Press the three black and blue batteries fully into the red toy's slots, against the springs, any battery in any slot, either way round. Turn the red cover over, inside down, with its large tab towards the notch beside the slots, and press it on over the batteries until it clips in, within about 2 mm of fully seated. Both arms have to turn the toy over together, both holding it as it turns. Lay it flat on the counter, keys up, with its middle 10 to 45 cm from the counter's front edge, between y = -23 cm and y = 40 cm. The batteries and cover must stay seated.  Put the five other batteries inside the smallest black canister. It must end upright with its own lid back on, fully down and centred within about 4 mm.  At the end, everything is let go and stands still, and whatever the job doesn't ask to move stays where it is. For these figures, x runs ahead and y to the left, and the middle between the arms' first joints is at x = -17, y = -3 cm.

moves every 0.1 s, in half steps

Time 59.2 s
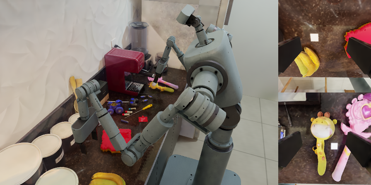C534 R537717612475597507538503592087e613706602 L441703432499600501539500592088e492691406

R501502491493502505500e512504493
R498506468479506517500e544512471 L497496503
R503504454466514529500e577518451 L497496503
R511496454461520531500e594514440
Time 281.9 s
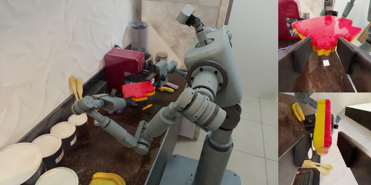C534 R515665512442501419489401506051e634712571 L486665481560534573580485442048e505695423

hold
hold
R500500500500500500460
R500500500500500500460
R500500500500500500467
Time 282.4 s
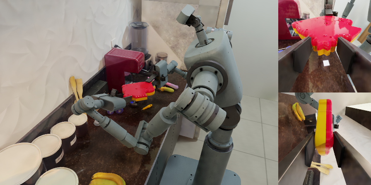C534 R515665512442502419489401506031e634712571 L486665481559534573580485442048e505695423

R500500500500500500470
R500500500500500500470
R500500500500500500470
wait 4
R500500500490500487490 L502500499490500487490
R500498500480500473490 L502502499480500473490
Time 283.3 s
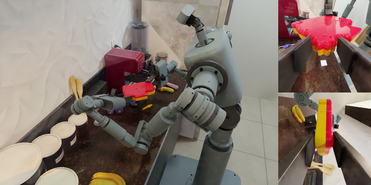C534 R515665512442501418482402511031e634712570 L486665481562533571579476443048e504695423

R498496501480500472490 L500502500477500471490e478500463
R498496501480500472490 L500502500477500471490e477502453
R500498500477500471490 L500506496478502472490
R500498500477500471490 L501504497480500472490
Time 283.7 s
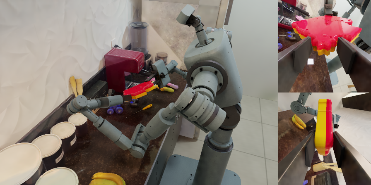C534 R515664512442501418463411526031e633712567 L486666481568531566571453448048e500694418

R498498501480500472490 L502502499479500470490
R498498501480500472490 L502502499479500470490e486498471
R498496501480500472490 L502502499480500472490e484500466
R498496501480500472490 L502504495478502472490
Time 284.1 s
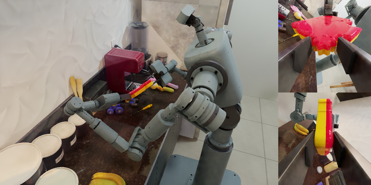C534 R514663512442500418444427539031e632712564 L486666481574525562558430458048e498694413

R498498501477500471490 L501502497478502472490
R498498501477502471490 L502502499479500470490
R500498500480500472490 L504500498479500470490
R500498500480500472490 L503502497480500472490
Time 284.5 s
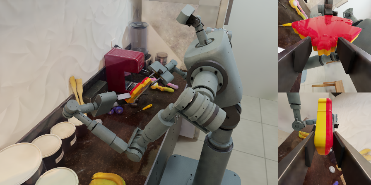C534 R514663512442500418428452551031e631712560 L487666480580516558537411474048e497694412

R498498501480500472490 L501500497480500472490
R498498501480500472490 L504500498480500472490e499504481
R496498502480500472490 L504500498480500472490e501506480
R498498501478500472490 L505502496477500471490
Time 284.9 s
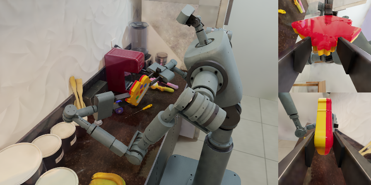C534 R513662513442499418420479557031e629711557 L487666480582508556516402490048e498695409

R498498501477502471490e498496473 L503500497479500470490
R498500501479500470490 L503500497480500472490
R498498501480500472490 L504500498480500472490
R498498501480500472490 L504498498480500472490
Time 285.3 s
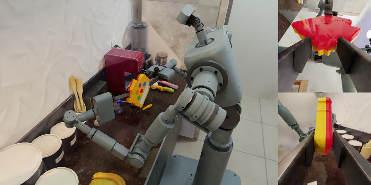C534 R513662513442499419419508558031e628711552 L488667479583498556492401507048e500697407

R498500501480500472490 L503498497480500472490
R499498503478502472490 L503500497480500472490
R499498503477500471490 L503498497479500470490
R498500501479500470490e496500500 L503498497479500470490
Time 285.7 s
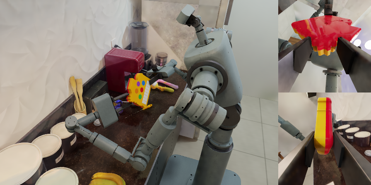C534 R513662513441499419423532555031e628710549 L488666479582490557473406522048e502698404

R498498501480500472490e499500503 L504498498480500472490
R500500500480500472490 L504498498480500472490
R498500501480500472490 L505498496480500472490
R498500501480500472490 L505498496480500472490
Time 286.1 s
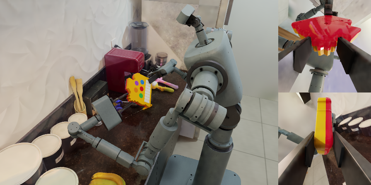C534 R512662514441499419433557547031e627710548 L489665478578481560453420537048e506701401

R498500501477500471490e502502506 L504498498480500472490
R498500501478500472490e505502511 L503498497480500472490
R500502500480500472490 L503498497480500472490
R500500500479500470490 L504496498479500470490
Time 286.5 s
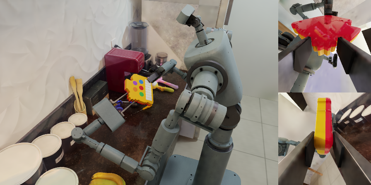C534 R512662514441498419452581534031e627710548 L490665478572473564435443550048e511704395

R498500501480500472490 L504496498479500470490
R498500501480500472490e501502508 L503498497480500472490
R500500500480500472490e504504516 L503498497480500472490
R502502499482500473490 L504498498480500473490
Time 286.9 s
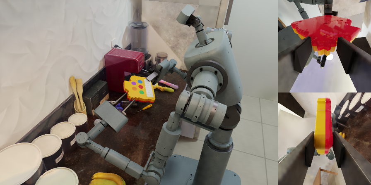C534 R512662514441499420472594519031e627710548 L490664478565469569424468557047e517706390

R500502500489500485490 L504498498489500485490
R498500501489500485490 L502498499489500485490
R498500501484500476490e504502509 L500496500482500477490
R500500500487500484490e507504517 L502498499487500484490
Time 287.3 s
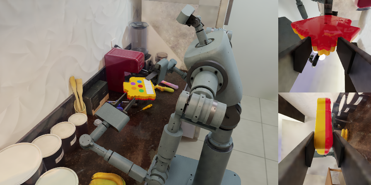C534 R512662514440499420486599509031e626709547 L490663478560467573421486559047e520707386

R502500499486500482490 L502494499488500481490
R500494500480500473490 L502488499480500473490
R498494501489500485490 L503494497489500485490
Re500502511
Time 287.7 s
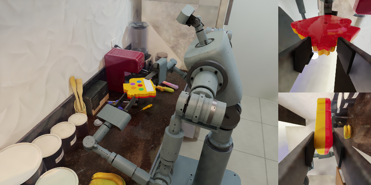C534 R512662514440499420499600499031e626709547 L490662478556466576420502560047e523707382

Re505502511
hold
L500500500500500500514
L500500500500500500512
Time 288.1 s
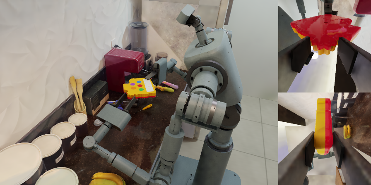C534 R512663514440500420499600500031e626710548 L490661477556466576420501560056e523707382

L500498500500500500507
hold
hold
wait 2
L500500500489500509500
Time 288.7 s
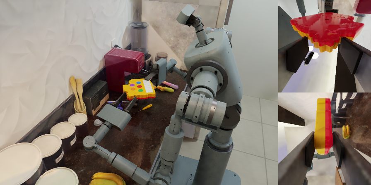C534 R512663514440500420500600500031e626710549 L491661478556468576420501560060e522707381

R502498499 L500500500477500518500
L499498498473500520500
R500498500e503504518 L499498498473500520500
Re505506522 L499498498474500521500
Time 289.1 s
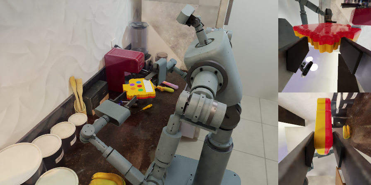C534 R512663514440500420500600500031e626710550 L491661478559491580420501560060e513702375

R502500499 L499498498474500521500
R500496500 L499498498473500520500
L500498500475500519500
R500496500 L499498498476500521500
